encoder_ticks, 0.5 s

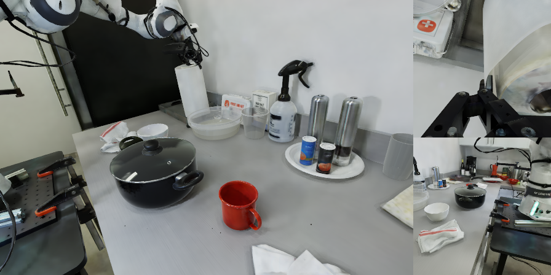R joints 20 61 -7 -49 7 135 -4, 866 257 269, 41 13 -90, -30 95 1, 59. Camera 248 -681 409, 51 74 -44, 80 -60 -9
2271,2737,1973,1494,2126,3584,2003,59

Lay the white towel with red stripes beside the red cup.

2307,2599,1953,1361,2100,3557,2019,60
